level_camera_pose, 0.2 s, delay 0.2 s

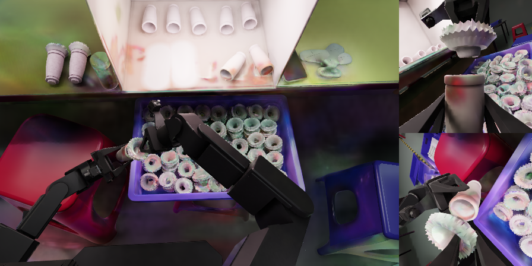R -134 756 304, -68 73 -8, 65 65 40, 18. L -197 811 309, 87 -12 49, 49 42 -76, 46. Camera 750, 3 91 42, 100 -3 0
R466689326432573492565565540018 L451703327587488549549542424046

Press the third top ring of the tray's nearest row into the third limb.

R466689328431572494565565540000 L451703327587488549549542423001
